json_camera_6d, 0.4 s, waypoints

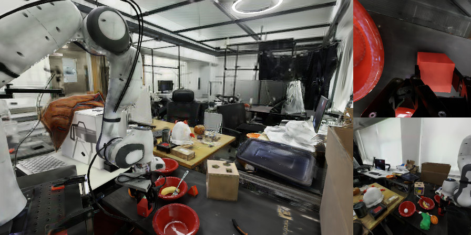R -139 378 733, -2 98 21, -93 -9 36, 49. Camera 564, 1 -98 -21
{"arm": {"position": [-0.139, 0.378, 0.733], "rotation": [-0.372, 0.187, -0.909, -0.928, -0.094, 0.361], "gripper": 0.049}}

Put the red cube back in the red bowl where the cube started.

{"arm": {"position": [-0.145, 0.343, 0.717], "rotation": [-0.376, 0.186, -0.908, -0.927, -0.095, 0.364], "gripper": 0.009}}
